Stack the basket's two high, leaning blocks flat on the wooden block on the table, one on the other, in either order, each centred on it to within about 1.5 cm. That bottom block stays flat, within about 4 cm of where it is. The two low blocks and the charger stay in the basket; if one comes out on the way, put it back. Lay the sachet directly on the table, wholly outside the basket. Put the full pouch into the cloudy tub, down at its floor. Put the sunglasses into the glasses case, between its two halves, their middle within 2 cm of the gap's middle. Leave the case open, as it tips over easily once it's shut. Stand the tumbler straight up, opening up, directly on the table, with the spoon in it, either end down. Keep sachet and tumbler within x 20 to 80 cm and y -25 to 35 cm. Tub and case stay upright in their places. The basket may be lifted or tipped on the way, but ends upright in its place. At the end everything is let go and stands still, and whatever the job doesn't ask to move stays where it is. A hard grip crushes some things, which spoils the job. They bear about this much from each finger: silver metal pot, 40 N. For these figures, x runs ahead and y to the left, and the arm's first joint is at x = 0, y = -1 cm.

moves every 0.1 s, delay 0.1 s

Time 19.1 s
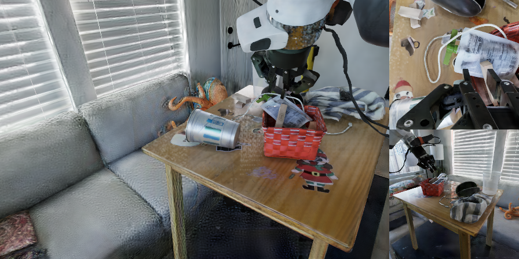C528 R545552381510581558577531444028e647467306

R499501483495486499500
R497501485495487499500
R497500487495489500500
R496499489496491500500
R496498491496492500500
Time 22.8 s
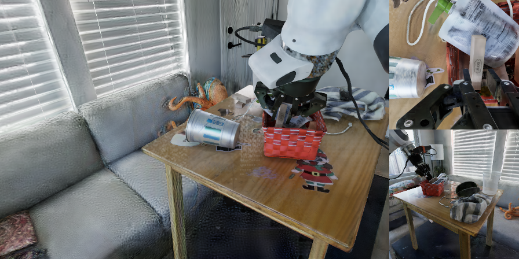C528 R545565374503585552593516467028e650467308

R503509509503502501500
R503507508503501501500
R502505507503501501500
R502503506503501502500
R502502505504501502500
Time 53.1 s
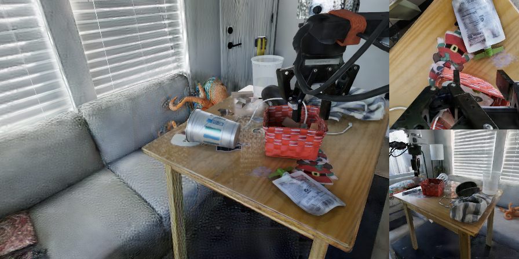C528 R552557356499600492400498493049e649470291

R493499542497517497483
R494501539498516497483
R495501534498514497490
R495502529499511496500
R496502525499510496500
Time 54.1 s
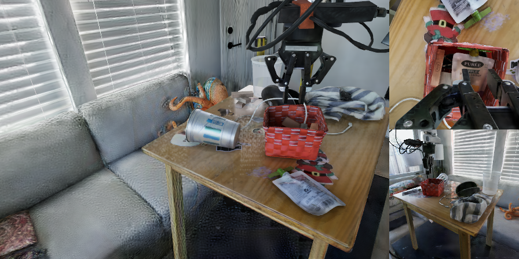C528 R550555373495599486402497517030e640467301

R498503518500506497500
R498504516500505496500
R498504513500504496500
R499504511501504496500
R499503511501503496500
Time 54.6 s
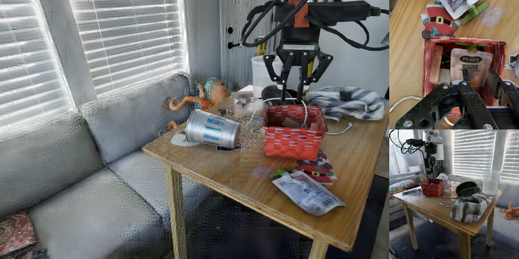C528 R550555375494599485402497520030e639467303

R500503510501503496500
R499503508500502497500
R499503505
R499502503
hold
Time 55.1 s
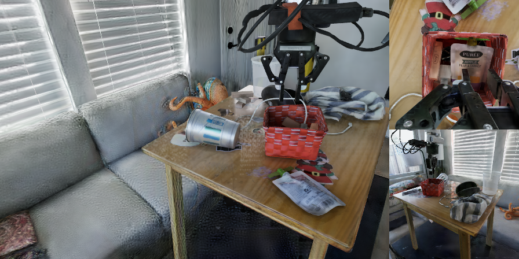C528 R549556377497599486403500523030e638466305

hold
hold
hold
hold
hold
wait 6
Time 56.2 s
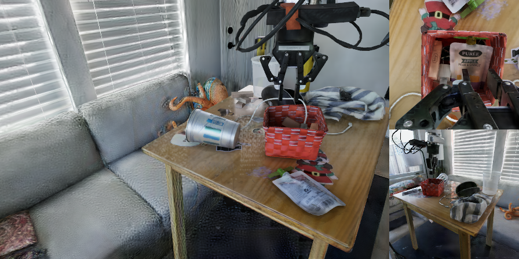C528 R549556378497599486403501523030e637466306

hold
hold
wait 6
R498502496504502500500
R497505492507503500500
R495508485513506499500
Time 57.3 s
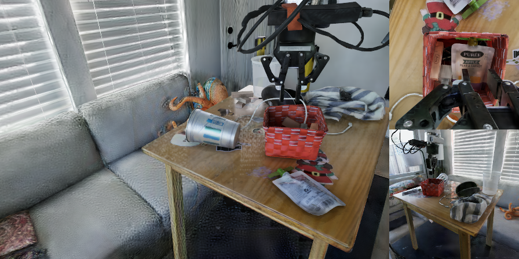C528 R550556377498599486403501523030e638467305

R494511481518508498500
R496511481519509498500
R497510483517508499500
R499507490513506500500
R500505496509504501500
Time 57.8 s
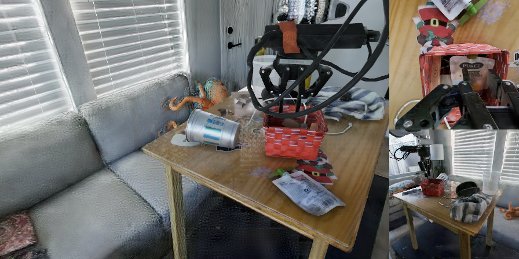C528 R548560369500600504405499530030e641468296

R499505501506503501500
R498505503504503501500
R496506503503502501500
R496506503
R495508504
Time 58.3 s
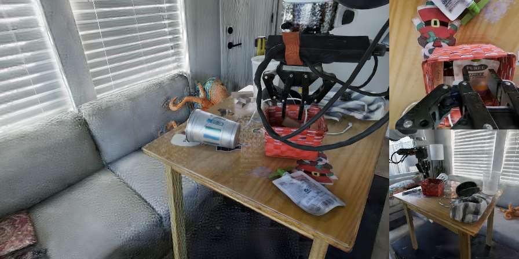C528 R549562368501600509406498533030e642469292

R495511504
R495517505
R494521505
R494522505
R493518505
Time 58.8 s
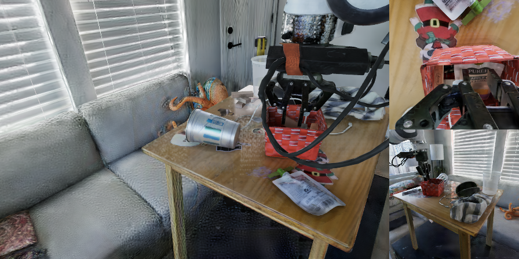C528 R549567369501599510406497533030e642469292

R493515505
R493513506
R493512506
R493512506
R493512505
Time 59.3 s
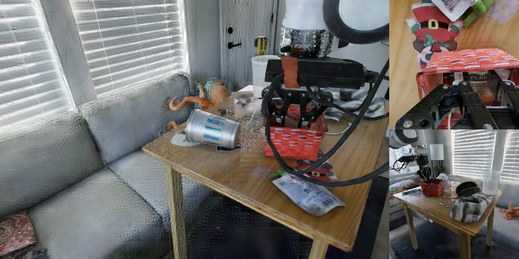C528 R549572369501599510406497533030e640469294

R493512505
R493509505
R493506505
R493503504
R493502504
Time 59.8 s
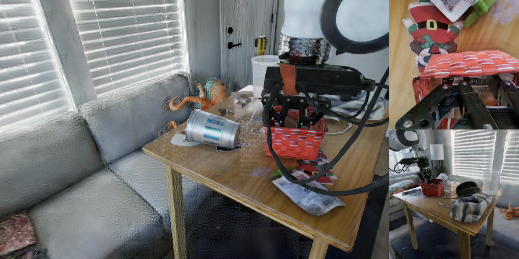C528 R549575370501599510406497533030e639468295

R494502503
R496501502
R497500501
R498499501
R498498501
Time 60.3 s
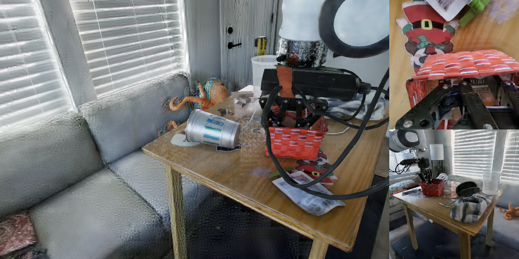C528 R548576370500599511406496533030e638468297

R499499500
R499499500
hold
hold
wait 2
R501500499500500500470
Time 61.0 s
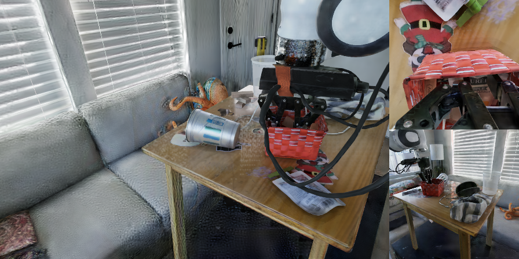C528 R547575371500599511406496533030e638468297

R501500499500500500470
R501500499500500500472
R501500500500500500482
R501500500500500500486
R501500500500500500486
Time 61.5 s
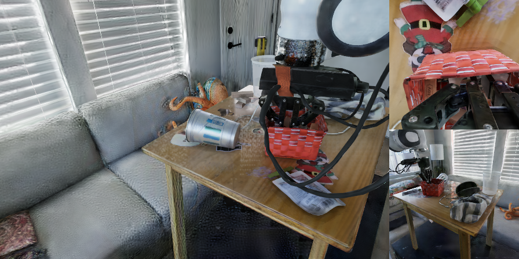C528 R547575371500599511406496533014e638468297

R501500500500500500486
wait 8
R501499500498500500490
R501498500497500501490
R500496500495500502490
R500494500492500502490
R499492499490499503490
R497491498489498504490
R494491497488498504490
R493491496488498504490
